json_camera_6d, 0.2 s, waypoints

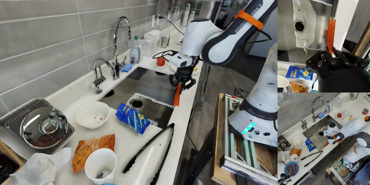R 212 -7 722, -7 78 62, 95 23 -19, 24. Camera 677, 6 -80 -60
{"arm": {"position": [0.212, -0.007, 0.722], "rotation": [0.297, -0.577, 0.760, 0.952, 0.235, -0.194], "gripper": 0.024}}

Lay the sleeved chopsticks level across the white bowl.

{"arm": {"position": [0.174, -0.001, 0.707], "rotation": [0.272, -0.571, 0.774, 0.960, 0.212, -0.182], "gripper": 0.014}}
